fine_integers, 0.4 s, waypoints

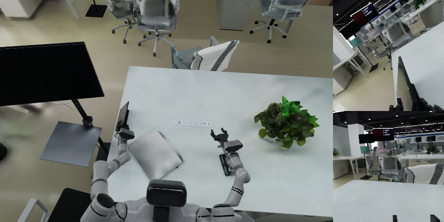R 519 -316 232, 93 27 -26, 27 -96 -3, 64. L 607 317 99, 94 20 -28, 1 -83 -55, 36. Camera -88 -4 1321, 56 1 -83, 6 -100 3
51877,-31564,23240,-23287,-2971,-17834,6420,60701,31748,9933,-21472,4384,-15021,3639

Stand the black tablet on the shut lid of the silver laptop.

51877,-31564,23240,-23287,-2971,-17834,6420,60701,31748,9933,-21478,4386,-15007,0
